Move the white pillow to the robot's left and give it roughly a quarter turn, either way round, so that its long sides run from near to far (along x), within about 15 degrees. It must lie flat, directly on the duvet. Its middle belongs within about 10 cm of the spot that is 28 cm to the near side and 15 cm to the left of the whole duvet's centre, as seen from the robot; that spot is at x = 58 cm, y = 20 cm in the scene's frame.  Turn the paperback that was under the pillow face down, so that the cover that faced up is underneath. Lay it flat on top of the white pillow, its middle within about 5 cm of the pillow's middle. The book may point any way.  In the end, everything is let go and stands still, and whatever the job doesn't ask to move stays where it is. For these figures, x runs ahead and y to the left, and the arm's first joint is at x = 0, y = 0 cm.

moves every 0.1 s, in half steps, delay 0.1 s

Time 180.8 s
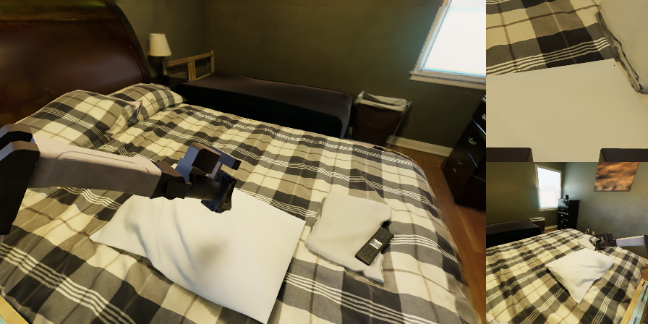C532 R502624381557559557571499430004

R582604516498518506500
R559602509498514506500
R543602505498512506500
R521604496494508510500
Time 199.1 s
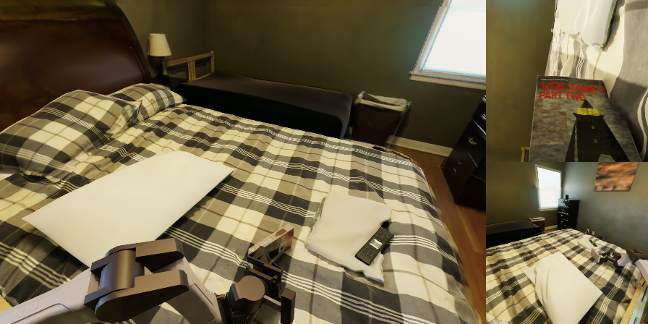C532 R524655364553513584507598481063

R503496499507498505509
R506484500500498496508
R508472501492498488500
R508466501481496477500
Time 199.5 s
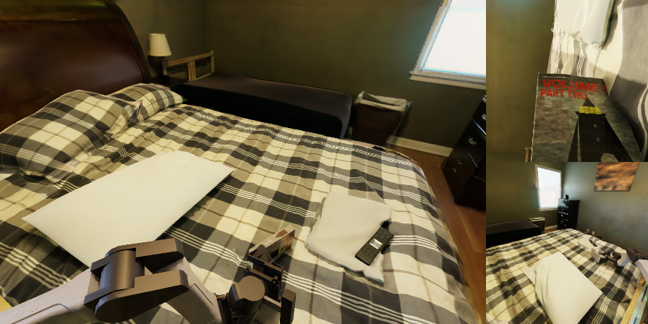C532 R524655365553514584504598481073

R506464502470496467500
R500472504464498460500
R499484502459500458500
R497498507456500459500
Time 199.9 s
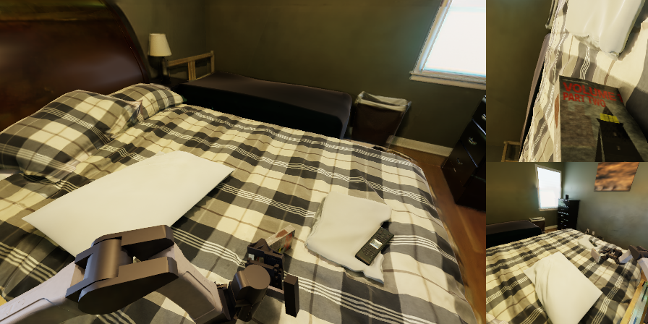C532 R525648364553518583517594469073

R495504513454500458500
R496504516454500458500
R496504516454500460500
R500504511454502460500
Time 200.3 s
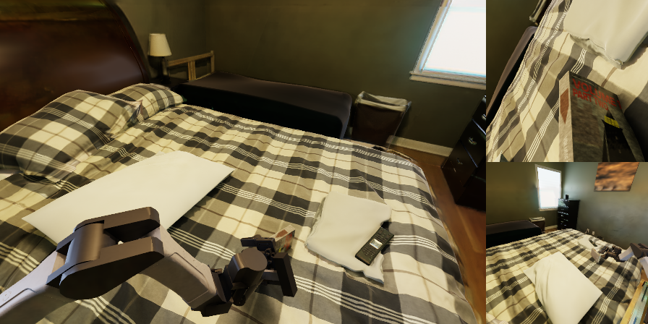C532 R523647366555526580533581451073

R501506507454502460500
R503512503454502460500
R504518501451502461500
R504522500450504463500
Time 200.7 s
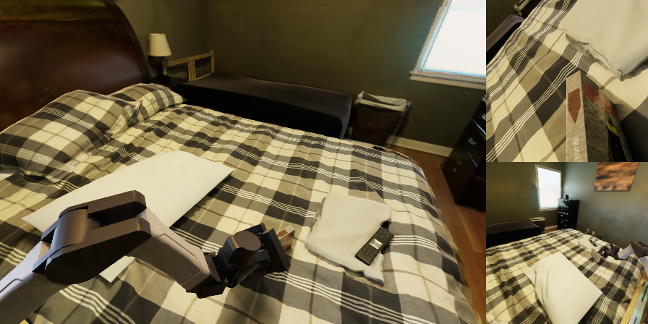C532 R522646368559532574546562436073

R504522500450504463500
R505524498451504461500
R507526494451504461500
R506538491450504463500
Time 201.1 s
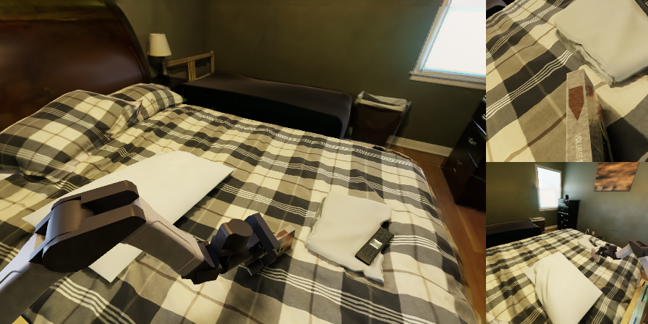C532 R521649370565538566556534425073

R506544490450504463500
R506542490456502469500
R505544487462502476500
R502540486472504484500
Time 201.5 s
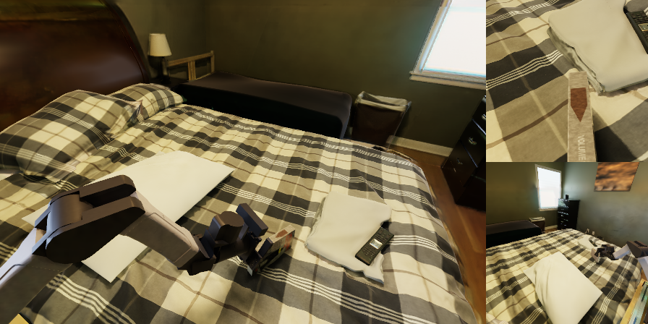C532 R522650370571538560560511421073

R501536487481504493500
R496538490487502499500
R494538493491502501500
R493538495491502501500
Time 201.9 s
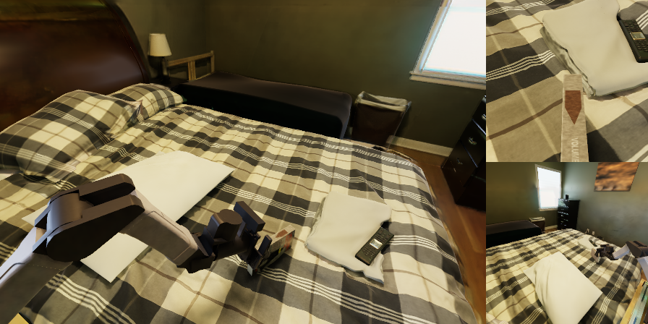C532 R523650369574538556560503420073

R491538494492502503500
R491538496492500503500
R491538496492500503500
R491536496494500504500
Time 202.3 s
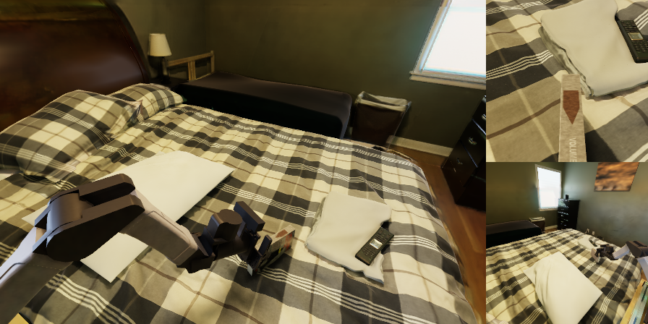C532 R523650369574538556560501420073

R491536496494500504500
R493534497
R495526496
R499512497
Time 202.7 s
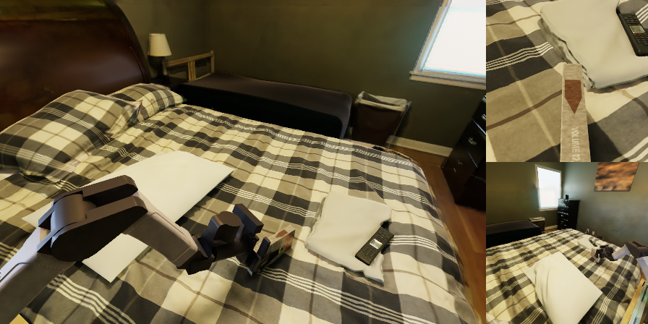C532 R522654369574540555560500420073

R500500500
hold
hold
R502496501
hold
R502496501
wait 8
R502496501501500498460
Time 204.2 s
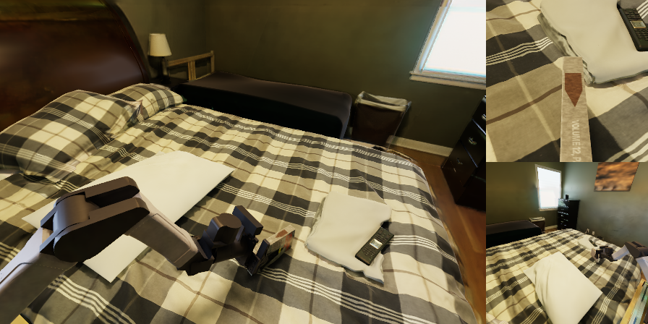C532 R522655369573541554560500420073

R502496501501500498460
R500496500501500498460
R500498500500500500473
R500498500500500500489
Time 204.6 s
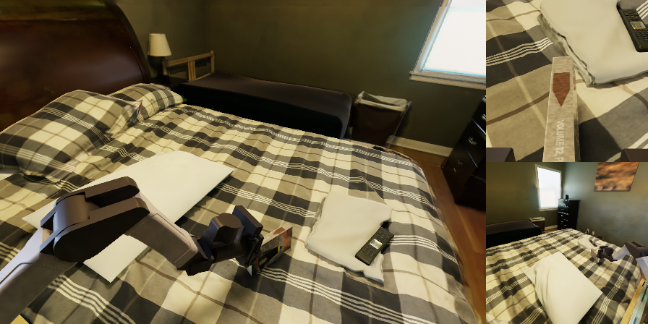C532 R522655369573540555560500420022

R500498500500500500489
R500498500500500500490
R497480501503500503490
R494460504506500507490
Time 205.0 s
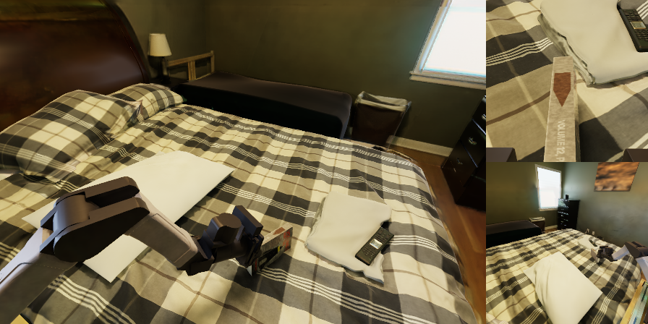C532 R522655369573540555560500420021

R483420510511498515490
R474378517516498524490
R465346533527496524490
R464328548536496523490
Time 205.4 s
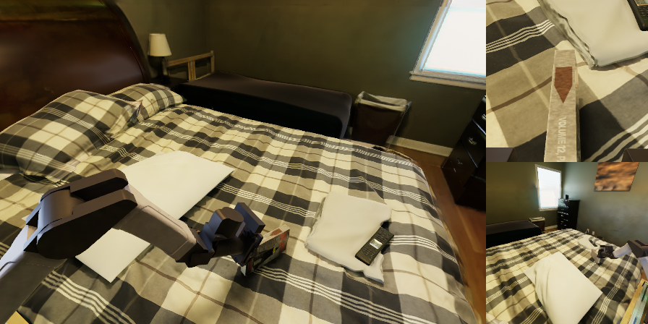C532 R517652367567552552558506419021

R453332563542496523490
R442342574545494527490
R435348582548494530490
R430352584549494533490
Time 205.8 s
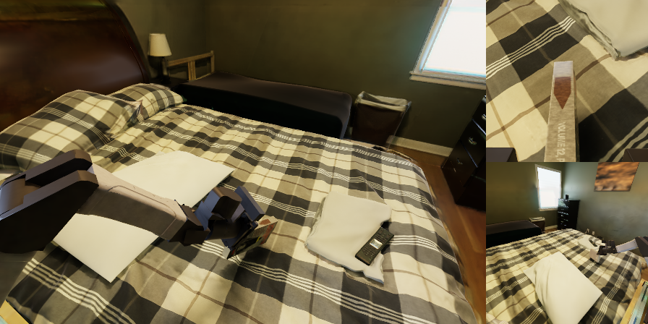C532 R507640371556559558554526420021

R430348584551496534490
R430344584551498534490
R424346586550498535490
R418350586549496535490
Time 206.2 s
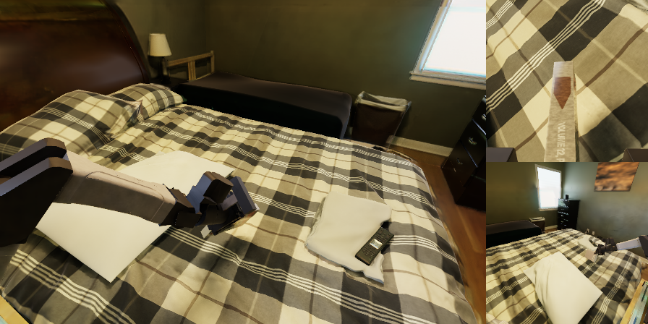C532 R494632380543561567545550426021

R407364587549496535490
R396374587548496536490
R381396586544496539490
R368420581541496542490
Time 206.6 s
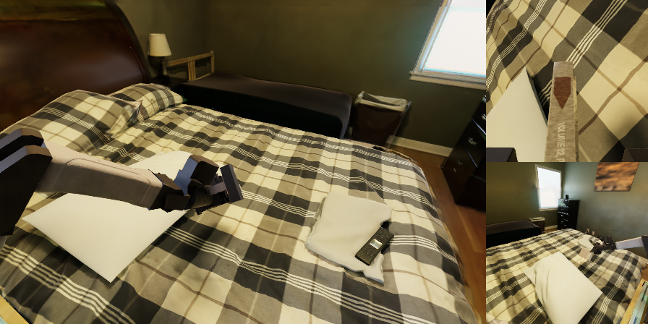C532 R480622392532555577535569436021

R362440576536496545490
R361448573535498546490
R362444574535498546490
R367440574535498546490
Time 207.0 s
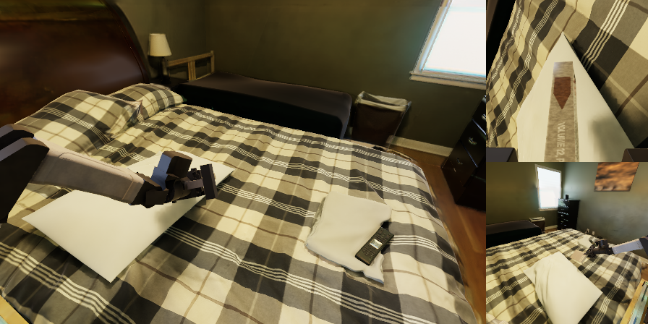C532 R455621407518547586519584450021

R370448573531500545490
R375464570527500545490
R378490567521502543490
R383518565516504541490
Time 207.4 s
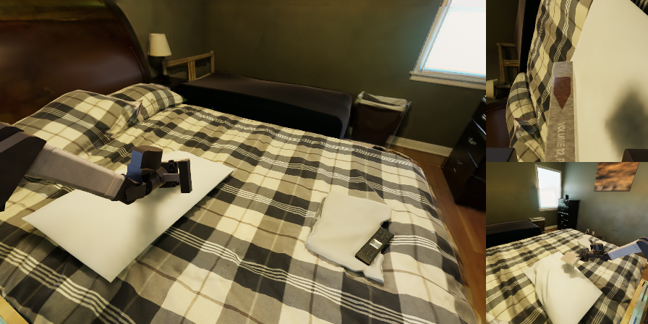C532 R435615418508535593508593464020

R392546560507506537490
R397556558504506532490
R427538546506508524490
R457514537506508517490
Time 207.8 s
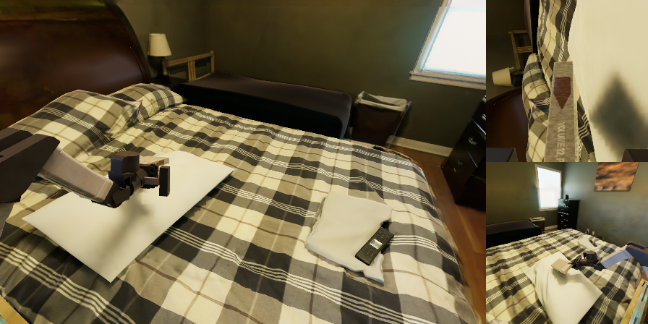C532 R412626428500533594493594467020

R489486528508510512490
R510468523512508507490
R515462521513508505490
R511466520511504504490
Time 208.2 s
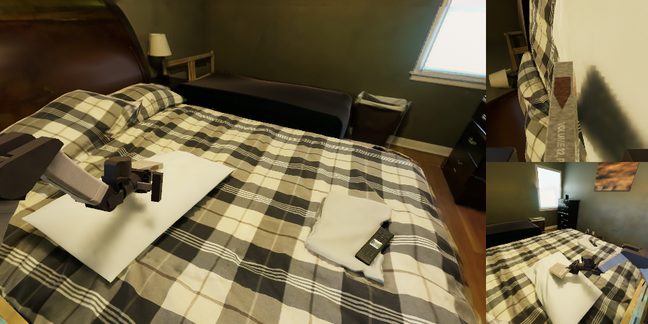C532 R409628429501533594490594467020

R510468519509504504490
R508468518509502504490
R509470516509502504490
R506474513508502501490
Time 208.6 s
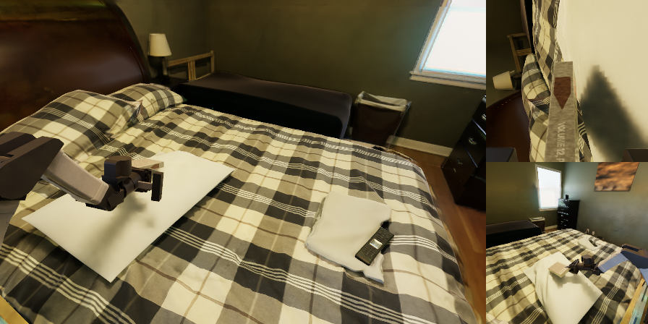C532 R409626430502532595488594469020

R503486508
R501496503
hold
hold
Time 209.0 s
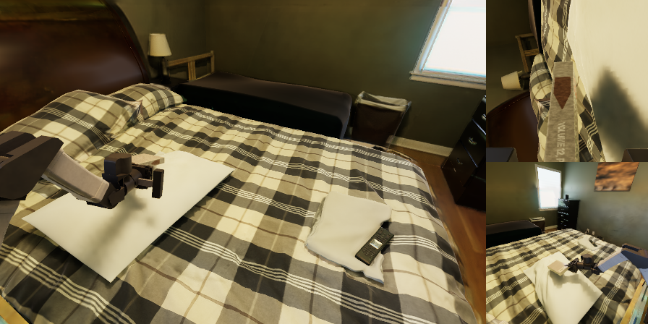C532 R410624431502529596487595471020

hold
R501508498
R501514498
R501530496
R500546494
R501548492
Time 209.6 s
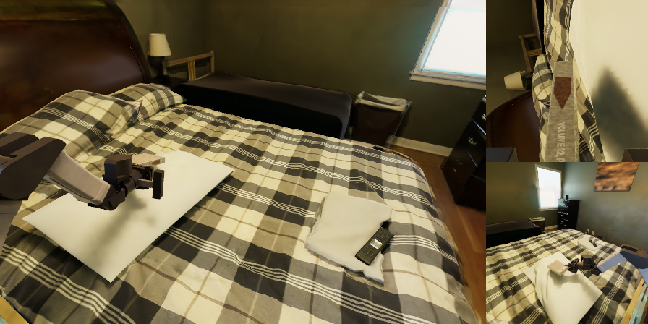C532 R410625432503527596488596473020

R500544489
R501528492492500503507
R501518492490500504500
R503514493482500508514
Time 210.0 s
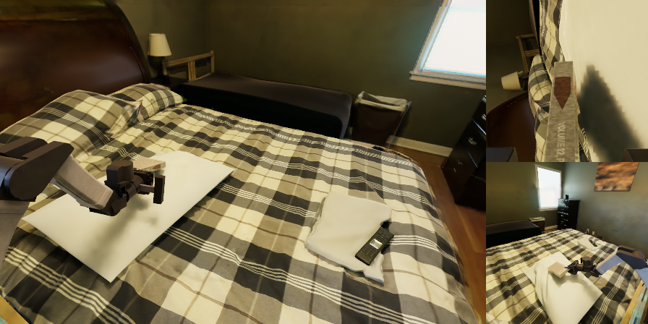C532 R410631431502530595487595471021

R505506498477500510514
R508502497474500511524
R511484500476500512513
R510472502478498513519
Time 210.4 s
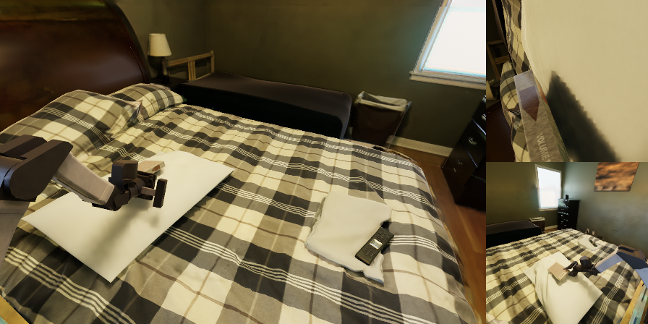C532 R410638431501545589481588456047

R507464503480498513510
R505458498484498513514
R502466484485498511506
R499466465490496509505
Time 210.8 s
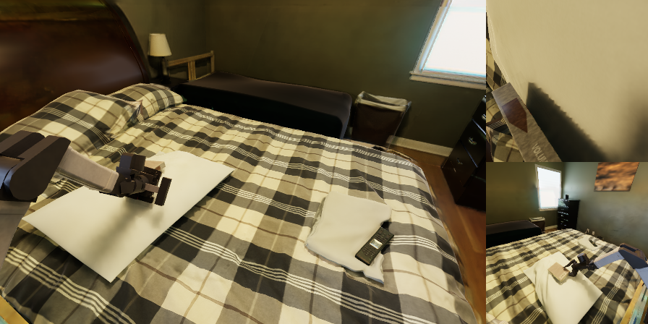C532 R412639431498560580474577442069

R499468450493496506500
R496452436498496506500
R493444422496496505500
R490426418496496505500
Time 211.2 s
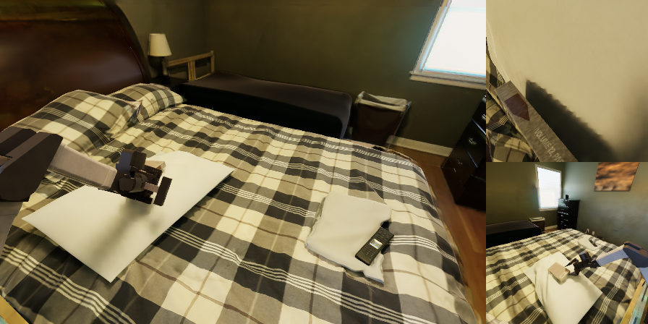C532 R413635426497561579472575440069

R488412422497496503500
R488428433
R490454444497494501500
R489494452493494501500
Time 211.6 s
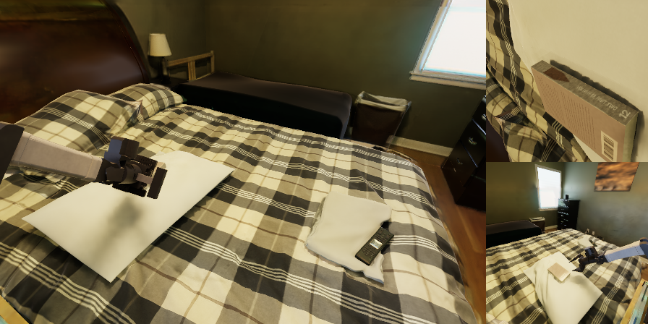C532 R413617419497558581472578444069

R489520457488494502500
R488528461487494501500
R489522463488496502500
R488520465491496501500
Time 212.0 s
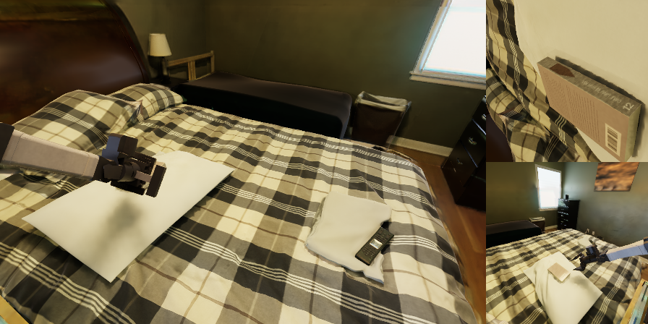C532 R413618418497559580471577442069

R490518466491496501500
R492514473494496500500
R495502485
R499496493
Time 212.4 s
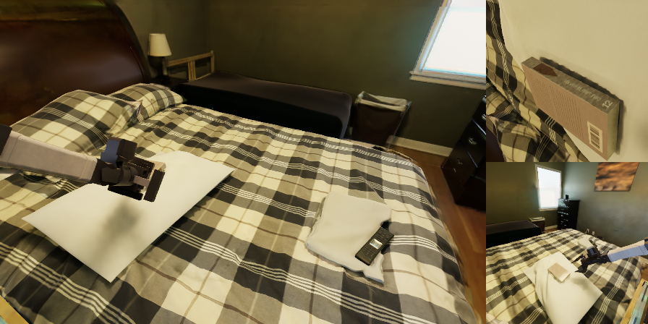C532 R412620415495562578471574439069

R499496497
hold
R499504497
R501504498
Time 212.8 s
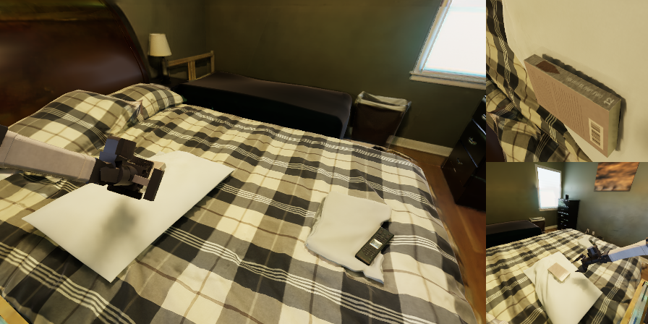C532 R412620414495562578472575439069

R500502500
hold
hold
hold
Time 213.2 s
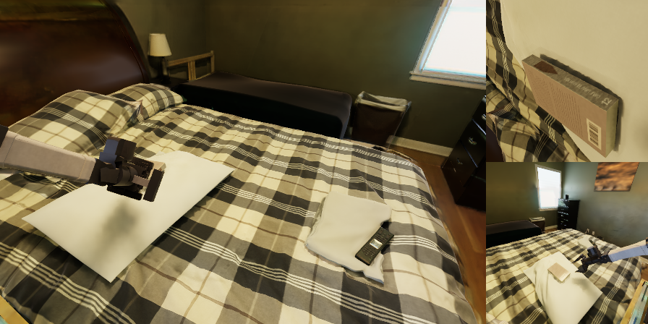C532 R412620414495562578472574439069

hold
hold
hold
hold
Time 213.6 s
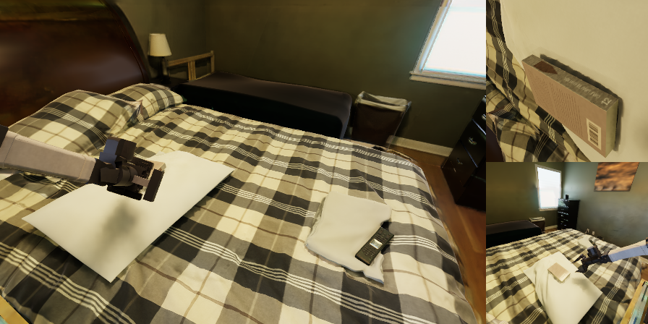C532 R412620414495562578472574439069

hold
hold
hold
hold
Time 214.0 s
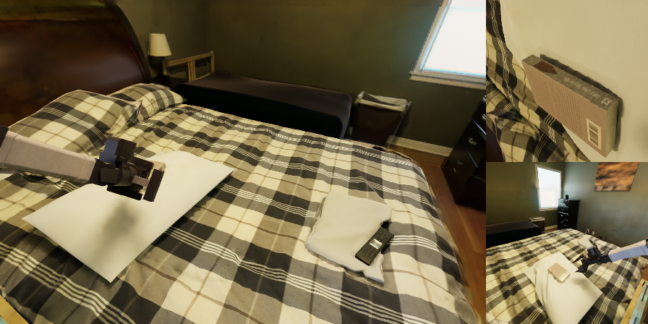C532 R412620414495562578472574439069

done
